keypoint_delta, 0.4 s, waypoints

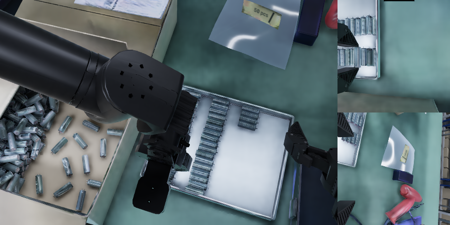R 286 622 284, 6 59 81, 100 0 -8, 108. L -3 723 252, 5 99 16, -95 0 31, 39. Camera 783, 0 89 45, 100 0 0

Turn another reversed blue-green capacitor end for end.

L506493519497505443481504488
